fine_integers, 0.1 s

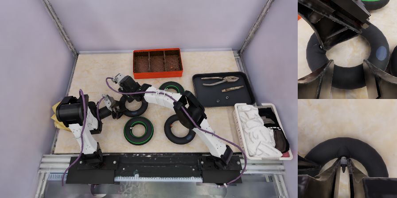R 367 177 55, 47 51 -72, 76 -65 3, 12. L 305 193 54, 54 -83 -11, -84 -55 0, 50. Camera -160 10 979, 48 4 -88, 1 -100 -4
36713,17721,5523,-24213,-11246,-10013,1157,30483,19260,5351,17298,-9318,15391,4998

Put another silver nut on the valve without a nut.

36981,17832,5155,-24914,-7387,-8870,0,29492,19345,3138,18135,-8443,14069,4972
